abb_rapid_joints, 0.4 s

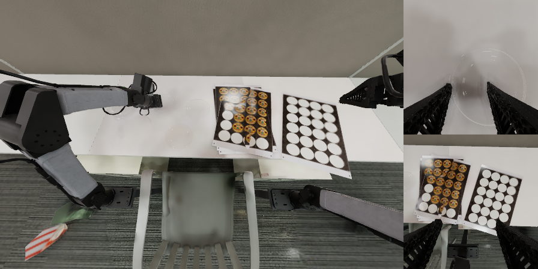R joints -13 77 100 -84 -6 -12, 275 -443 315, 48 0 -88, 0 -100 0, 94. L joints -18 121 78 -15 -12 -23, 490 280 23, 56 4 -83, 14 -99 5, 63. Camera 53 2 562, 40 0 -91, 1 -100 0
T_ROB_R: MoveAbsJ [-12.8,77.0,99.6,-84.4,-5.9,-11.8], vmax, fine, tool0;
T_ROB_R: g_MoveTo 93.9;
T_ROB_L: MoveAbsJ [-17.5,120.6,77.9,-14.9,-12.4,-23.4], vmax, fine, tool0;
T_ROB_L: g_MoveTo 62.8;

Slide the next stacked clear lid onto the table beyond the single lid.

T_ROB_R: g_MoveTo 94.0;
T_ROB_L: MoveAbsJ [-18.4,117.6,80.0,-18.6,-10.9,-23.9], vmax, fine, tool0;
T_ROB_L: g_MoveTo 64.1;
